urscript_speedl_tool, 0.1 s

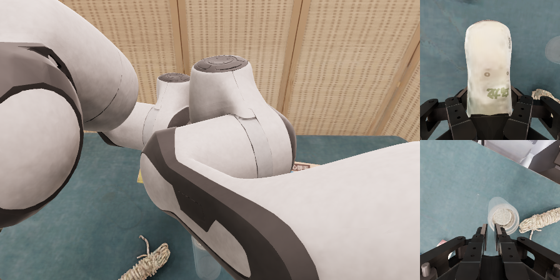R 8 494 318, -1 100 -2, -93 -1 -37, 12. L -83 621 491, -1 100 -7, 8 -7 -99, 49. Camera 750, -1 68 74, 100 2 0

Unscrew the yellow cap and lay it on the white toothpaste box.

speedl(in_tool([0.116, -0.223, -0.099, 0.04, 0.00, -0.02]), a=5) # right
rq_move(100) # right
speedl(in_tool([0.119, 0.112, -0.037, -0.27, -0.57, -1.05]), a=5) # left
rq_move(229) # left
